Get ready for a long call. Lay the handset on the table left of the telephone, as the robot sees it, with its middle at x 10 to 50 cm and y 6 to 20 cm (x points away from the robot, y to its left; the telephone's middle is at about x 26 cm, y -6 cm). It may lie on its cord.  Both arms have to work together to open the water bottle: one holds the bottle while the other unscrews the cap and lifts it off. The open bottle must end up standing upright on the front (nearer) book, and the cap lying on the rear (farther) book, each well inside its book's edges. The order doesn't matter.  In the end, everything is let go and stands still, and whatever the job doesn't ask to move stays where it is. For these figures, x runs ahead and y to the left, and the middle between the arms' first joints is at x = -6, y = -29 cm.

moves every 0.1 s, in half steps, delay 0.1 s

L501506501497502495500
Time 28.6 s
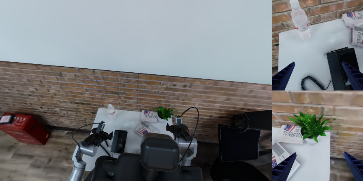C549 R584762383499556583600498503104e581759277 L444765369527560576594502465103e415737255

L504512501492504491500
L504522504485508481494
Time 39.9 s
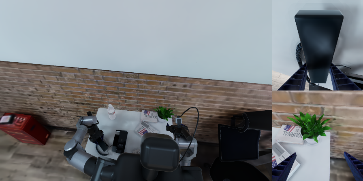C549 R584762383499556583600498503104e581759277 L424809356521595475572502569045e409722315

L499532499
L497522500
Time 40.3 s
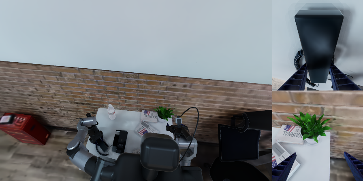C549 R584762383499556583600498503104e581759277 L424815356522594475571503570046e411725317

L497502500500500500516
hold
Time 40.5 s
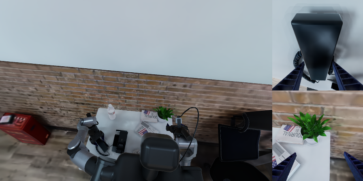C549 R584762383499556583600498503104e581759277 L424815356522594474571503570062e412725317

hold
hold
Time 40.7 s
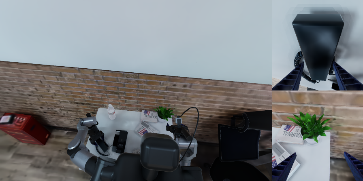C549 R584762383499556583600498503104e581759277 L424815356522594474571503570063e412725317

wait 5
L499484501
L497470503
L495448509501496499500
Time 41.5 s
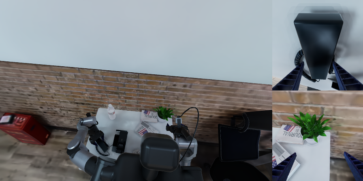C549 R584762383499556583600498503104e581759277 L423813356522594474571503570063e411724317

L496436510501494496500
L497440524502480489508
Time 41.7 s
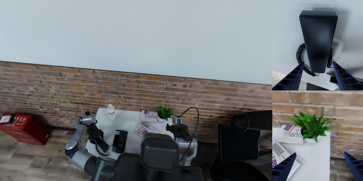C549 R584762383499556583600498503104e581759277 L423807357523594475570502572063e409722316

L502450534505466480508
L498454541504458477512
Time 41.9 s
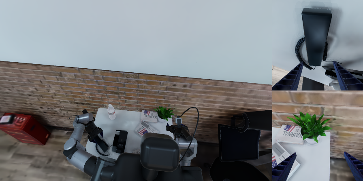C549 R584762383499556583600498503104e581759277 L424801360531593478563497577068e408719316

L497458540504456477508
L498458541506456476511
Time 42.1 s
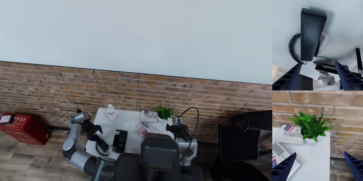C549 R584762383499556583600498503104e581759277 L424797364541590485550491586076e407718316

L498460541506456476508
L498462538503456476512
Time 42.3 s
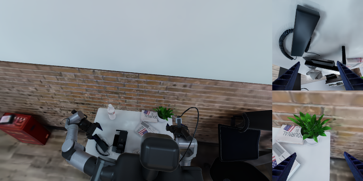C549 R584762383499556583600498503104e581759277 L424792369551586495535485593083e407718315

L499464540503458476508e486492482
L501468541506458476511e484496475
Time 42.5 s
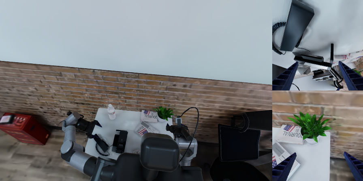C549 R584762383499556583600498503104e581759277 L425788374559580505518481597090e406718314

L499476537504458477508
L505476539503458476507
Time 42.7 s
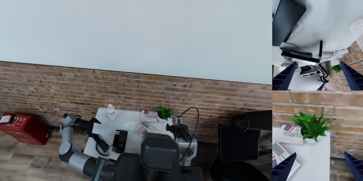C549 R584762383499556583600498503104e581759277 L425785378565575516500478598097e404718311

L508476542504458474500
L511480542506458476500
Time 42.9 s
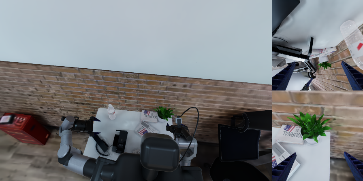C549 R584762383499556583600498503104e581759277 L426782383568568528482478596101e403720307

L514484542506458476500
L518486543504458474500
